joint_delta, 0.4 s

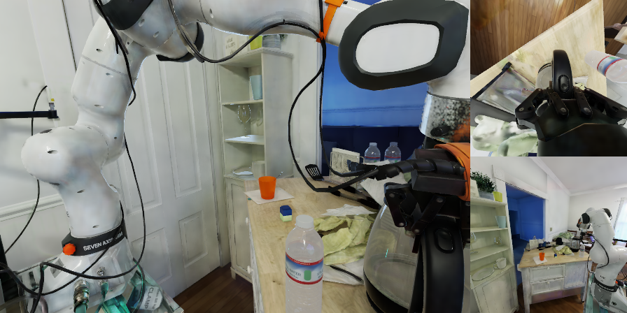R joints -47 27 -29 -95 29 115 -101, 608 268 179, -8 21 -98, -96 -27 3, 40. Camera 615 -129 385, -69 70 -21, 72 69 -5

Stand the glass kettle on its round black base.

R501501503482509527491461
